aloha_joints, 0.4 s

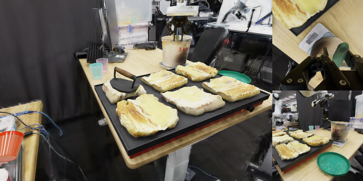R joints 5 37 -26 -85 9 128 34, 717 -227 215, 11 -19 -98, 83 55 -1, 36. Camera 205 528 382, 66 -57 -48, -66 -75 -2
[0.088, 0.645, -0.457, -1.481, 0.165, 2.230, 0.597, 0.41]

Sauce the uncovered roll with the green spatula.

[0.075, 0.667, -0.446, -1.459, 0.166, 2.251, 0.608, 0.23]
